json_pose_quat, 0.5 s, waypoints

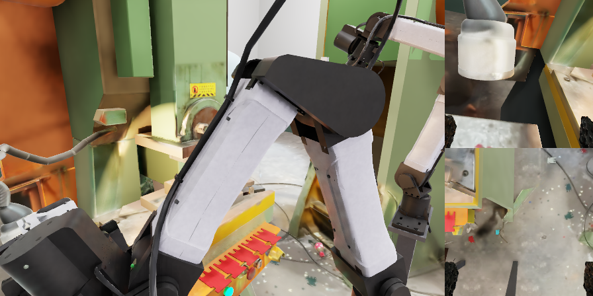R 271 -270 310, 47 1 -88, 1 -100 -1, 94. L 366 524 120, 97 -12 -21, -7 -98 20, 94. Camera -42 617 384, 65 -71 -26, -74 -67 0
{"right": {"position": [0.271, -0.270, 0.310], "rotation": [0.006, -0.970, -0.001, -0.244], "gripper": 0.094}, "left": {"position": [0.366, 0.524, 0.120], "rotation": [0.102, 0.777, 0.035, 0.620], "gripper": 0.094}}

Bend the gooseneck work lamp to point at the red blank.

{"left": {"position": [0.405, 0.570, 0.111], "rotation": [0.123, 0.696, 0.002, 0.707]}}
